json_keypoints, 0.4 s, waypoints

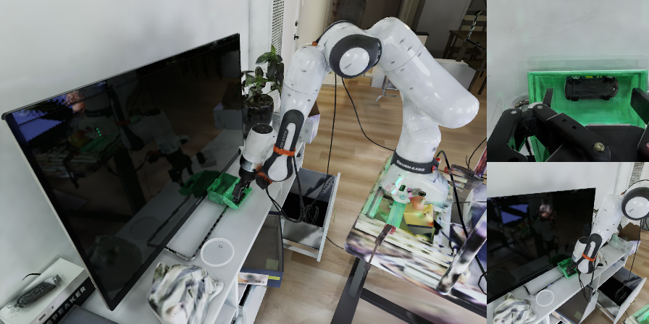R 534 252 549, 26 3 -97, -11 99 0, 87. Camera 12 960 1301, 49 -67 -56, -81 -58 0
{"arm": {"points": [503.5, 249.1, 664.8, 540.5, 199.4, 549.0, 528.2, 305.3, 548.7]}}

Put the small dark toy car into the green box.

{"arm": {"points": [511.2, 249.8, 640.1, 549.3, 200.9, 524.5, 536.2, 306.3, 524.4]}}
